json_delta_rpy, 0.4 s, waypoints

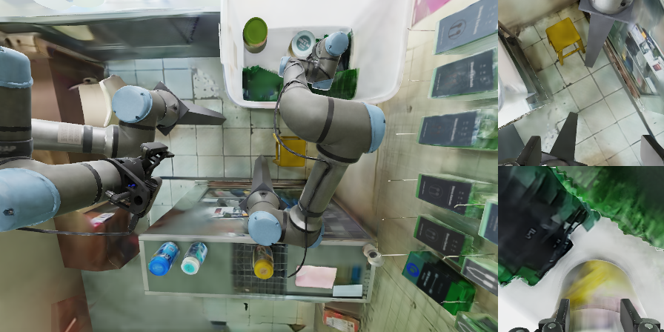R 672 20 158, 9 15 -98, -99 6 -9, 48. L -20 62 744, 6 -20 -98, -96 -29 0, 87. Camera 242 -41 1257, -18 -10 -98, 70 -71 -6

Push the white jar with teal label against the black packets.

{"right": {"position": {"x": -16.9, "y": 5.0, "z": -13.7}, "rotation": {"roll": -5.7, "pitch": 5.3, "yaw": -16.8}, "grip": 0.73}, "left": {"position": {"x": -0.1, "y": 0.1, "z": 0.2}, "rotation": {"roll": 0.0, "pitch": 0.1, "yaw": 0.1}}}
